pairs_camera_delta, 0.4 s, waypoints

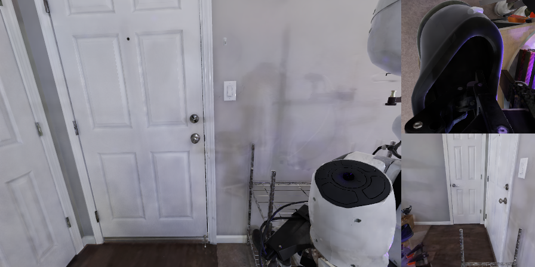R 289 356 330, 30 88 37, 83 -43 34, 24. Camera 499, -4 -97 -26

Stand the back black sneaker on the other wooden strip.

position x=-20 y=-71 z=-19 rotation rx=+0.3 ry=+2.3 rz=+0.7 grip=+1
